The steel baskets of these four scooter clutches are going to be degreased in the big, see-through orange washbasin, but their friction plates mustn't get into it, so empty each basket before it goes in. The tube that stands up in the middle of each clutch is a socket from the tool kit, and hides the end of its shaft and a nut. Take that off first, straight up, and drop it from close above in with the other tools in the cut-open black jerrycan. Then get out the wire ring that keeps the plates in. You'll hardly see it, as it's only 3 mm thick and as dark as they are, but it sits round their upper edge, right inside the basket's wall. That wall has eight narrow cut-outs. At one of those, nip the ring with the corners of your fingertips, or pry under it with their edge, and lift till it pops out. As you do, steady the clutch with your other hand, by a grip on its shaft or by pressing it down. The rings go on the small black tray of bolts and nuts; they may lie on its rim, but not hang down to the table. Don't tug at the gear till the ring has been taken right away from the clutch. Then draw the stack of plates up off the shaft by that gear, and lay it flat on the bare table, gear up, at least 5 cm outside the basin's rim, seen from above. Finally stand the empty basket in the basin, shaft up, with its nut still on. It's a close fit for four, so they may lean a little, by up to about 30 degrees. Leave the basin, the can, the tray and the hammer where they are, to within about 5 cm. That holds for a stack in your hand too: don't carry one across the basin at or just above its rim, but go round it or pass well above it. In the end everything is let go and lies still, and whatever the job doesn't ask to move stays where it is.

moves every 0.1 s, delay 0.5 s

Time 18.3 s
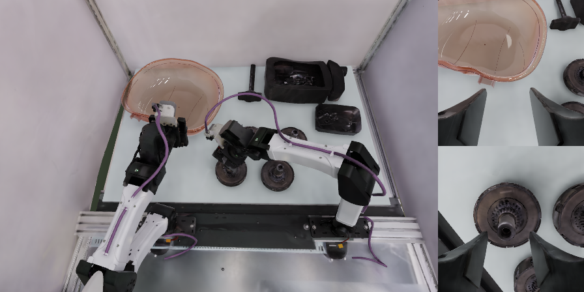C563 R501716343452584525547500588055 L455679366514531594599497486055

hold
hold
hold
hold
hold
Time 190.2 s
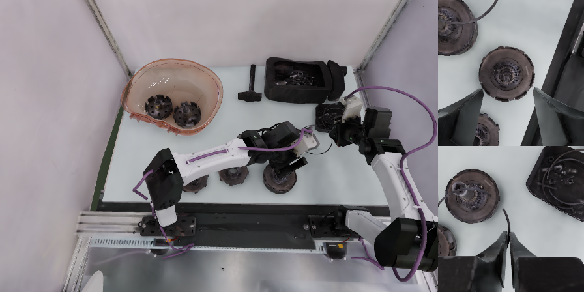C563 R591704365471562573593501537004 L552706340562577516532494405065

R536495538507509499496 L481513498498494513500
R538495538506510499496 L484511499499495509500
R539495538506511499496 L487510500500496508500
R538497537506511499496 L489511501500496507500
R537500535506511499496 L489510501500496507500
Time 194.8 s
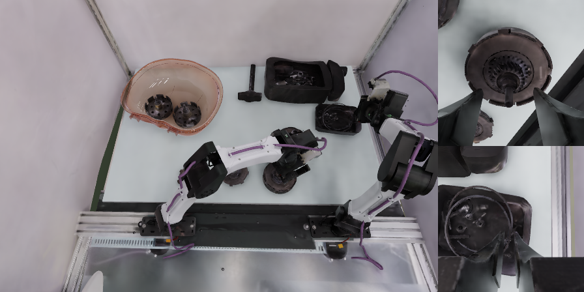C563 R627719399497558582600499505012 L549730340529595510542496410065

R501480503503500498500 L503505501500500500493
R502480503503500498500 L501505500500500501495
R501484503503500498500 L501505500
R501491502 L501505500
L501505500
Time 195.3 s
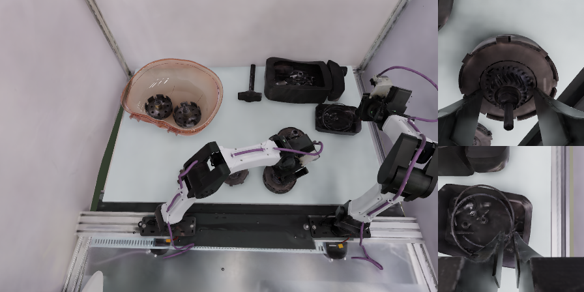C563 R627717397496561579600501505012 L550735341532594511542496409065

R500504499 L501504500500500501493
R500504499 L501502500500500500493
R500504500 L501502500500500500494
R500503500 L500502500
R500503500 L500502500
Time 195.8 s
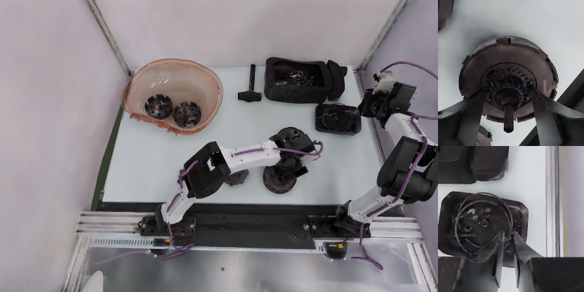C563 R627712398496558582600499505012 L550735341532594511542496409059

R501503500 L500502500
R501503500 L500502500500500501460
R501503500 L500502500500500501460
R500503500 L499502500500500501460
R500503500 L499502500500500501460
R500503500 L499502500500500501460
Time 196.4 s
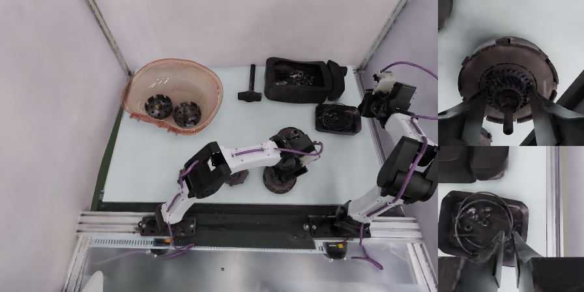C563 R627712398497558581600499505012 L550735341532594511542496409053

R500503500 L499502500
R500503500 L499502500
R500503500 L500498500
R500503500 L500494501
R500502500 L501483501
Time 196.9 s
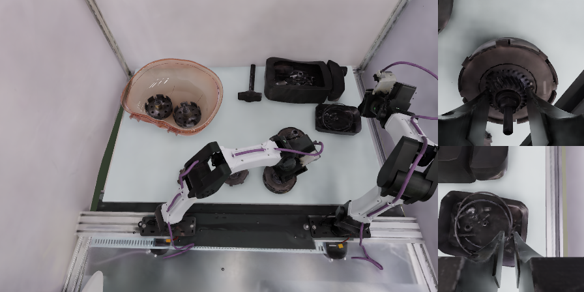C563 R627712398497558581600499505012 L551735341532594511542496409044

R500502500 L502473501
L502459501
L502448502
L502446502501500496490
L503441502502500494490
L503442502503500493490
L502444501502500493490
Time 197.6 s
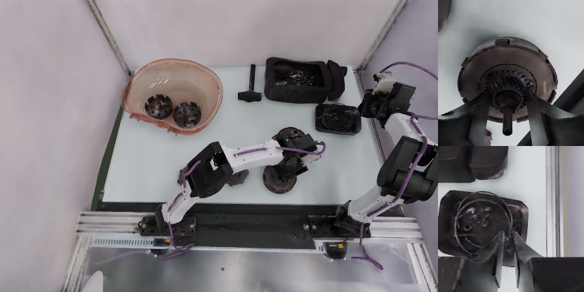C563 R627712398497559581600499505012 L551735341529595510542497409044

L502446502502500493490
L502449502503500493490
L503455501503500493490
L502459501502500493490
L502460502502500494490
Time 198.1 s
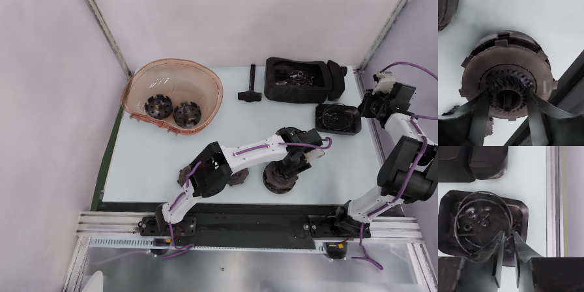C563 R627712398497559581600499505012 L550728341525596509542497409044

L503458503502500493490
L504457502503500492490
L503458502503500492490
L502461501503500492490
L502463501503500492490
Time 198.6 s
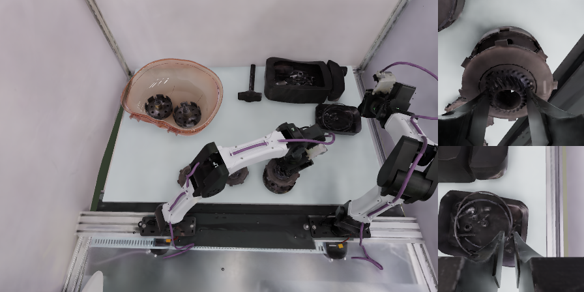C563 R627712398497558581600499505012 L550722340525596508542497409044

L503465502503500492490
L503465502503500492490
L503465502503500492490
L504467502503500492490
L503471501503500493490
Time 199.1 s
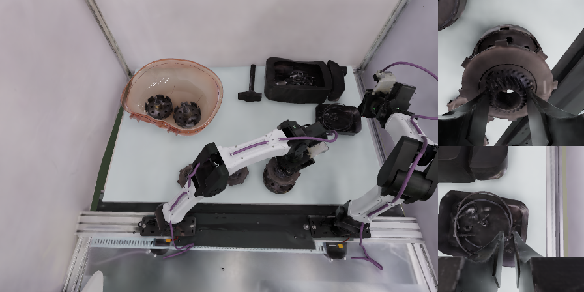C563 R627712398497558581600499505012 L551719341524597508542497409044

L501475500502500494490
L500479499502500495490
L500484500501500496490
L502492500
L502500500
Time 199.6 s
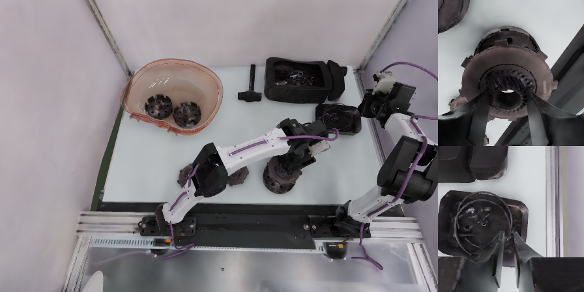C563 R627712398497558581600499505012 L551717341526596509542497409044

L502506500
L501507500
L501507501
L501507501
L501507501
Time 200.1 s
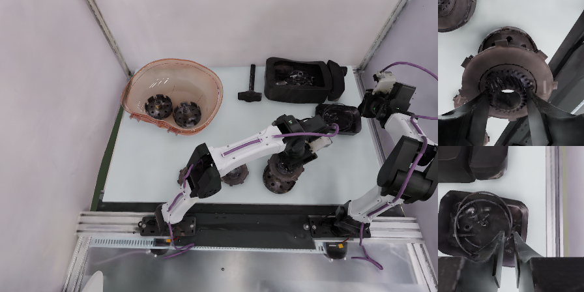C563 R627712398497558581600499505012 L551709341531594511542497409044

L501507501
L501506501
L501506501
L501506501
L499506504
L498506506
L493505515
L488504523
L481504534
L476504540
L474505541
L474504539
L475503537499504500490
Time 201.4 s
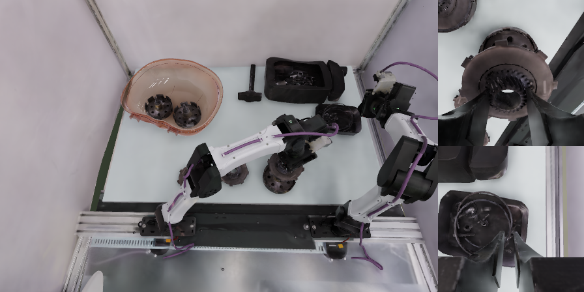C563 R627712398497558581600499505012 L551709342531594511542497409044

L477502535499504500490
L477502535499504500490
L478502536499504500490
L479504534498504499490
L480506531498504499490
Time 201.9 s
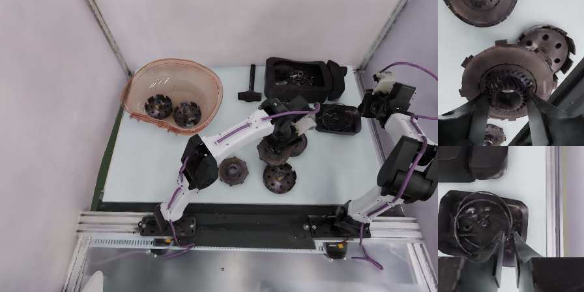C563 R627712398497558581600499505012 L542710358530594513545498411044

L483515522498505500490
L488522516498505500490
L496533507498505499490
L500544501498504499490
L502549499498503498490
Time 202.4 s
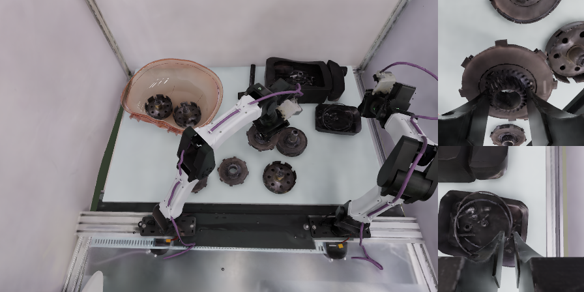C563 R627712398497558581600499505012 L533711373530594513546498411044

L503544500499502497490
L507536503501502495490
L508532505502502494490
L507528504502502495490
L505526502501502496490
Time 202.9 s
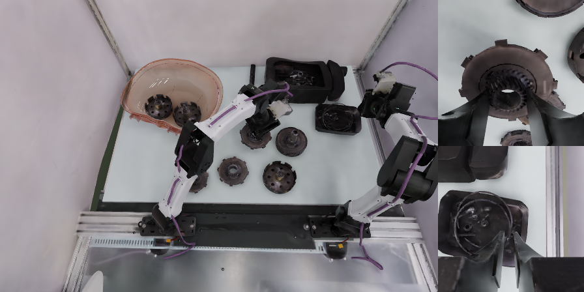C563 R627712398497558581600499505012 L527722378528595511544497410044

L503520501500502497490
L503516500
L501513499
L500510497
L499509496498502500490
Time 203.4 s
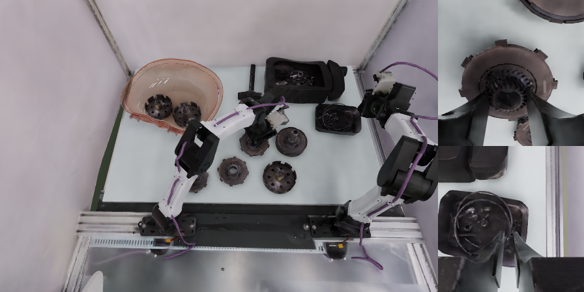C563 R627712398497558581600499505012 L528736378529595511544497410044

L498509495497502500490
R496500499500499500500 L498509495497502500490
R493499498499498499500 L498509495497502500490
R485497496498495499508 L498508496497502500515
R477494494497493498508 L498507496498501500515
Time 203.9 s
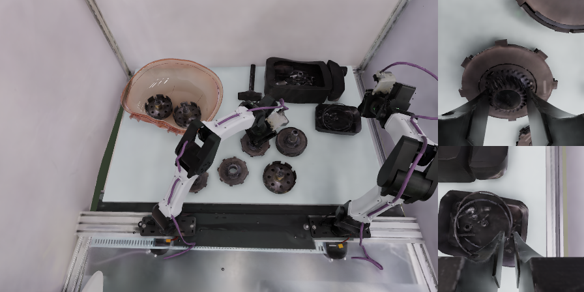C563 R627712398497558581600499505012 L529738379531594513543498410044

R465492490495489498516 L498502496498500501514
R458488487495486498511 L495496496498500502500
R457484484495486497517 L494481495497500503500
R458483483495486497510 L494466495498500503500
R468486486496489498507 L494465496498499502500
R471488487495490498510 L494459494
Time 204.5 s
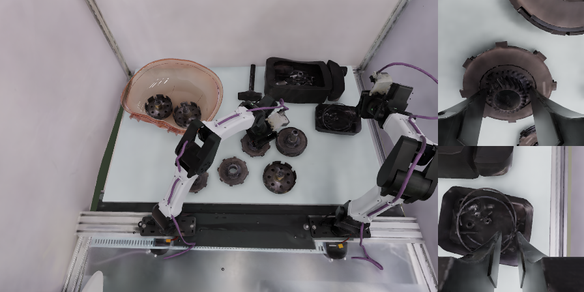C563 R624714397494561579600499509021 L530739379533593512542497409057

R473487488496490498509 L492455490498499502500
R472484489496490498507 L493450490
R466478489497488497506 L498449483500499498495
R463474490498487497506 L501451475501499495495
R459472489498486497505 L507463463502499491490
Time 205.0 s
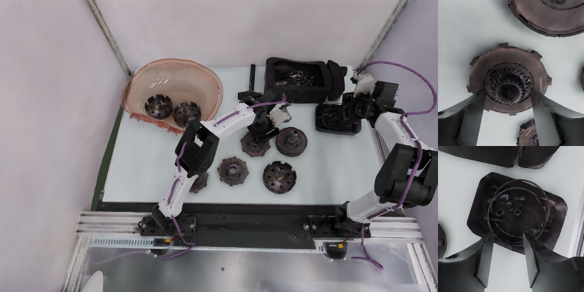C563 R610712393483566573597497525040 L531733380534593512541497409057

R458473487497486497500 L513474455504499488493
R459475486496486497500 L522486451505499484489
R460476485495486496500 L529490456507498481493
R461477484495486496500 L533489463508497479493
R461479484495487496500 L535486468509496477500
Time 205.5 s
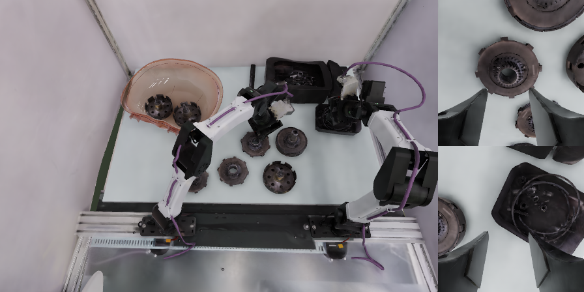C563 R598712388474572564592499539053 L532719379538592514541497409053

R462484484495488496500 L535484469510495476500
R465489484494489496500 L534484471510495476500
R477492488496493497500 L526484482508494482500
R482499491496496497500 L524484488508493483500
R485503493497498497500 L521486491507493485500
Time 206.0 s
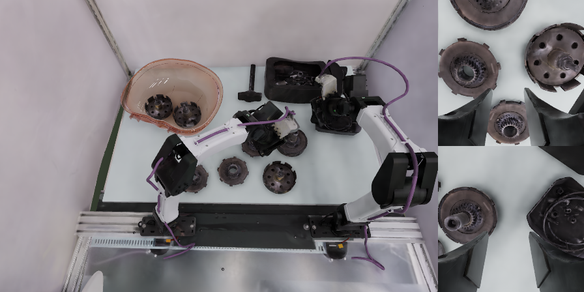C563 R581707384463576553582500557054 L538717359552584517537496407040

R483505493498499497500 L516491490506493486500
R487504494 L512491493505494490500
R492506495 L511490495505494491500
R495508497498503499500 L509491499504494492500
R494508497498503500500 L506493498504494493500
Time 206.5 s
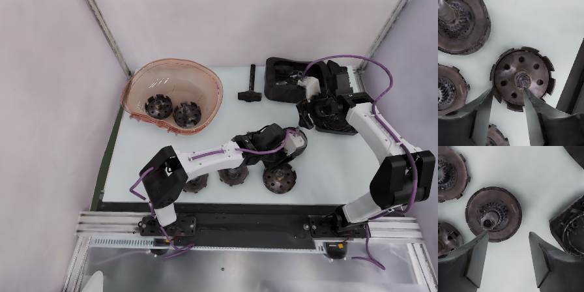C563 R570706379458579545574501567054 L548715347568570522535495406039

R493507497 L505495499503494494500
R493507498 L505495498503495494500
R495506498499503499500 L504493499502495495500
R495505498499503499500 L502495501502495496500
R495506498499503499500 L501497501502495496500
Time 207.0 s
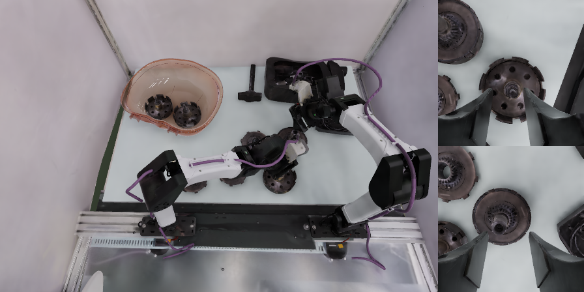C563 R565708377459580543572500570054 L552715343574562526536496407039

R497506498499503499500 L500498501502496497500
R498504499499503500500 L500497501501496498500
R499502499499503500500 L501494502501496498500
L501493502501496498500
L501493502501496498500
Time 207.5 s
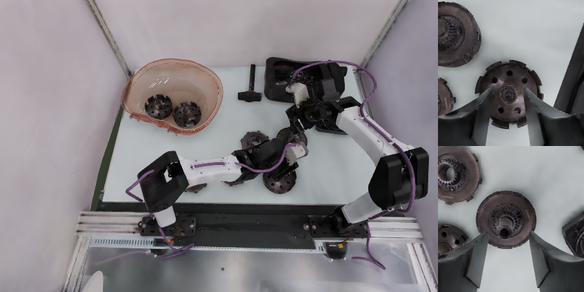C563 R562710376458580542571500570054 L553716342576559528537496407039

L501493502501496498500
L501494502501496498500
L501494501501497498500
L500496501
L500498501
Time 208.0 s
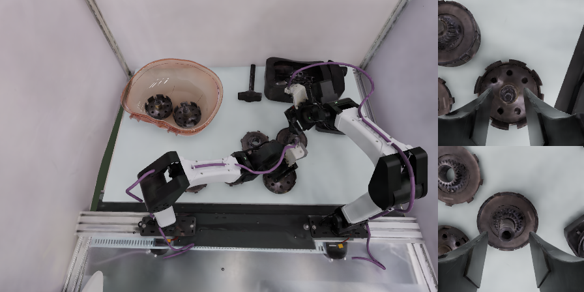C563 R562711376458580543572500570054 L553717341576559528537496407039

hold
L499503500
L499503499
L499503499
L499503499
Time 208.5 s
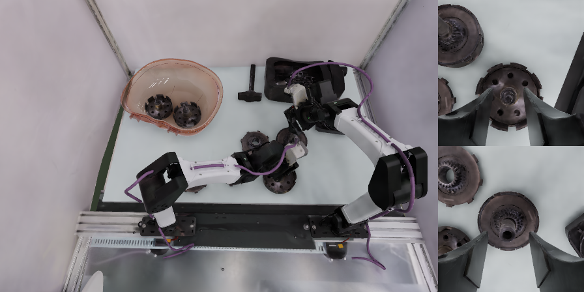C563 R562711376460581543573500568054 L554715342576557531540497408039

L499503499
L499502500
hold
hold
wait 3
R500504500 L501507499
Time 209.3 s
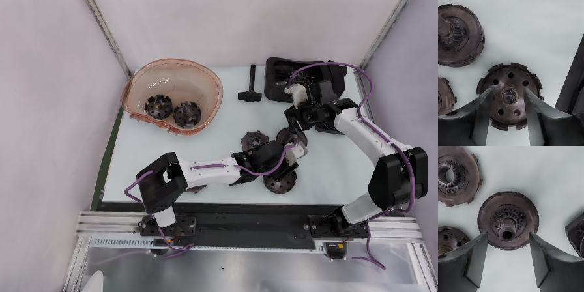C563 R562711376460581543573500568054 L553715342576557532540497409039

R500508500 L501514500
R499516501 L502521500
R497519504 L503527501
R496520507503499501500 L504525501
R496519509504499501500 L503521501
R496514510505499501500 L503512501500500500494
R496510511505499501500 L504507501500500500494
R496504511505500501500 L503507501500500501490
R497501510505500501500 L502508500499500501494
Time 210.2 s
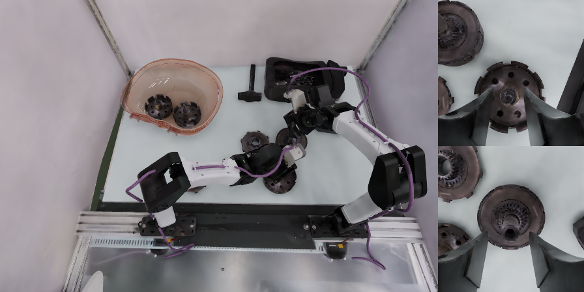C563 R562717373460583540573502568054 L553719342576556532540497409039

R498499509504500501490 L502509500499500502468
R498498508504500501490 L502509500499500502471
R499497507503500501493 L501508500499500502482
R499497507503500501500 L501507501500500502492
R499498506 L501506500500500501492
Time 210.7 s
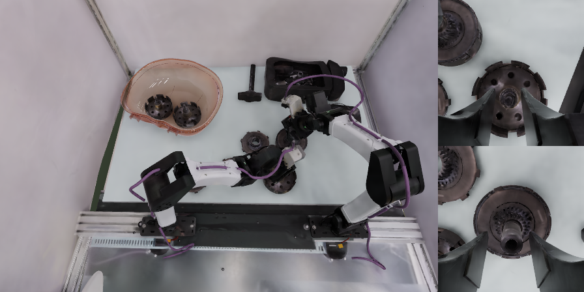C563 R561723374460583540573502569054 L553721342577556532540497409031

R499499504 L500506500500500502492
R500499503501500500489 L499506500
R500499501501500500489 L498507499
R500500500500500500492 L498507499
L497507499
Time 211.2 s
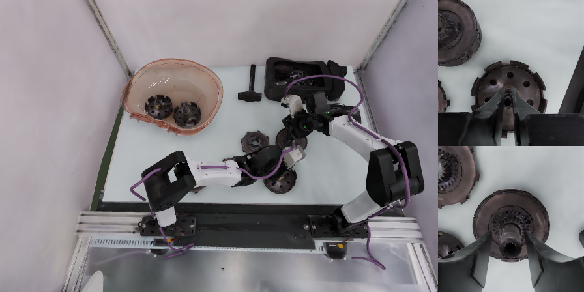C563 R561723375460581542573501569044 L554722342577555532540496409009

L497506499
L497507499
R501500500500500500466 L499502500
R501500500500500500466 L500498500
R500500499499500500474 L502485501
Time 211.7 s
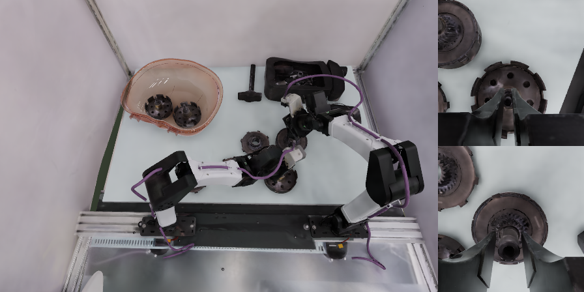C563 R561723376459581543573500569034 L554721342577555532540496409009

R500500499499500500474 L504473502
R500495499499500500474 L504459502
R500490499 L504444502
R500487499 L505435503502500495492
R500469499 L507412504504500491492
R500470499 L512413506506500487491
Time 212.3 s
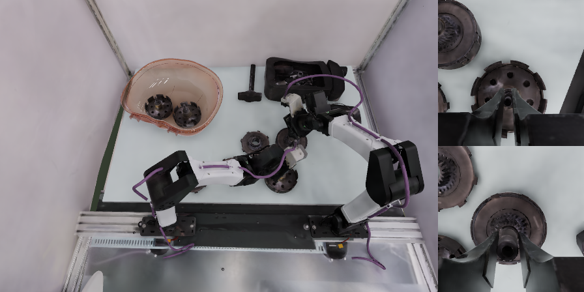C563 R561723376460581543573500569026 L555722343576557531540496409009

R500473499 L516414507507501483492
R500482498 L521417509509501479492
R500486498 L525416511510500476492
R499484502503500501490 L525416511510501476492
R498483503504500501490 L526416511510501476492
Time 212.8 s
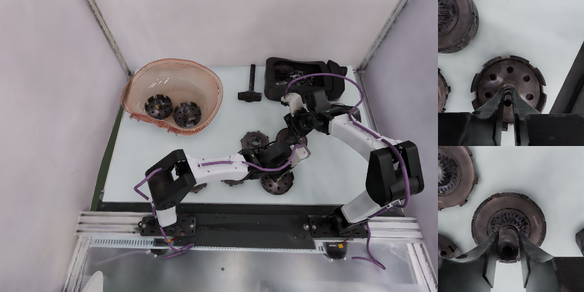C563 R561721376460581542573500569026 L551722341565571527541496409009

R498484503504500501490 L525418511510501476492
R499486503503500501490 L524422509511501476492
R499473503 L518410507509501479492
R499479502 L514426505508500483492
R499479501 L510434504505500488492
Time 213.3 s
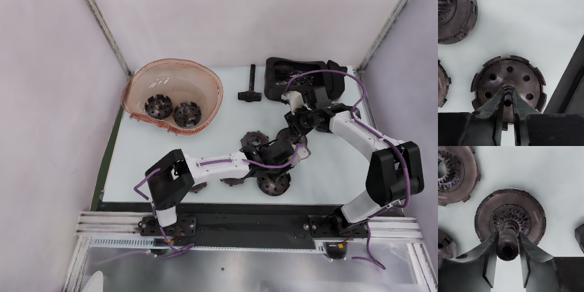C563 R561719375461583540573501569026 L549721340561575525541497409009

R500487498 L505450502504500492492
R500492496 L499465501502500497492
R500493497 L497473499
R500494498 L497475499
R500495499 L500474500502500497492
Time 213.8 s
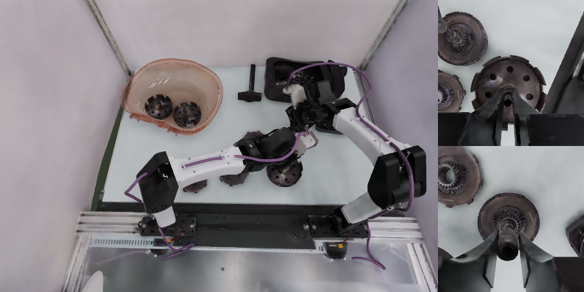C563 R561711377460581543573499569026 L555699342572562530541497409009

R499497500 L503473501502500495492
L504472503503500494492
L505474503503500494492
L505476502503500494492
L504477502503500494492
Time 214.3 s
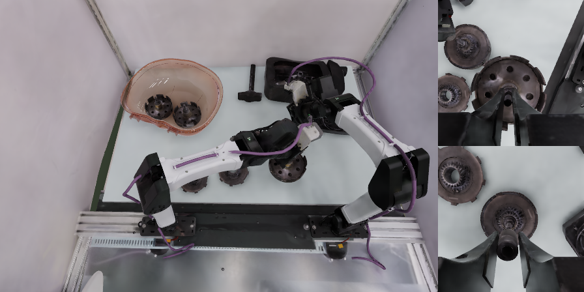C563 R561706376460581542573500569026 L554690342572562530541497409009

L505479502503500494492
L505482503503500494492
L505483503503500494492
L506483503503500494492
L506483503503500494492
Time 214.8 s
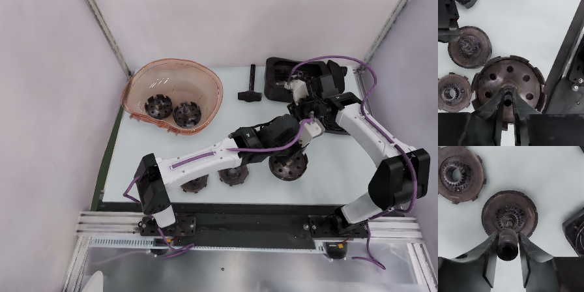C563 R561706376460582542573500569026 L554685342572562530541497409009

L506483503503500494492
L506484503503500494492
L506487503502500494492
L505489503502500495492
L505490502502500495492
